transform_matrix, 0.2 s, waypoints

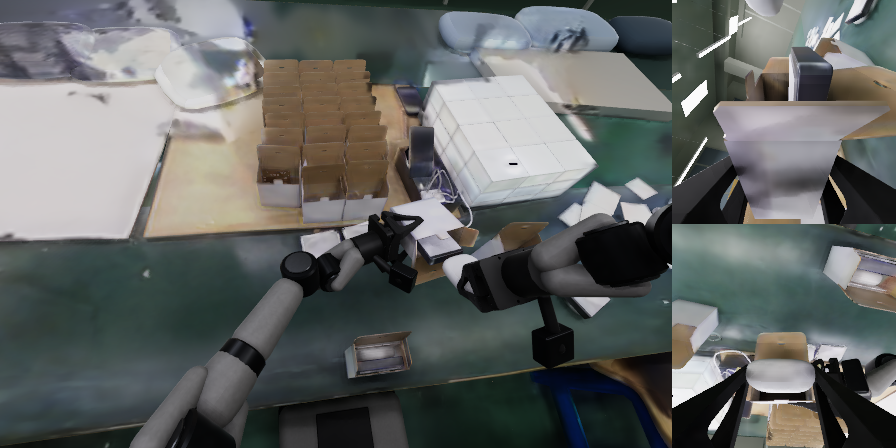R 359 -144 268, 19 3 -98, -18 98 -1, 59. L 495 -96 197, 30 -95 -4, -36 -8 -93, 51. Camera 246 141 694, 48 -14 -87, -11 -99 10
right matrix: -0.964 -0.183 0.193 0.359 -0.181 0.983 0.030 -0.144 -0.195 -0.006 -0.981 0.268; gripper: 0.059
left matrix: -0.885 -0.359 0.298 0.495 -0.290 -0.076 -0.954 -0.096 0.365 -0.930 -0.037 0.197; gripper: 0.051

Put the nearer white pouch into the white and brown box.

right matrix: -0.963 -0.191 0.189 0.379 -0.190 0.982 0.024 -0.141 -0.190 -0.013 -0.982 0.259; gripper: 0.048
left matrix: -0.885 -0.361 0.293 0.497 -0.284 -0.078 -0.955 -0.095 0.368 -0.929 -0.033 0.199; gripper: 0.048
